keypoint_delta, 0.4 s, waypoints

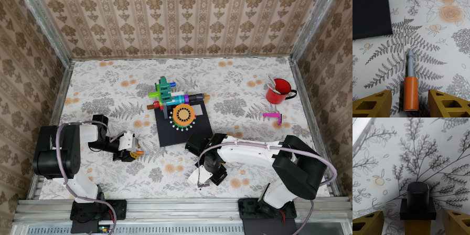R 106 936 287, -1 100 -4, -70 3 72, 56. L -182 943 385, 77 63 1, 1 0 -100, 33. Camera 965, -2 87 50, 100 2 0

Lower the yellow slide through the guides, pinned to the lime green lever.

R498512499499502502493498510 L505505498499503500497501508
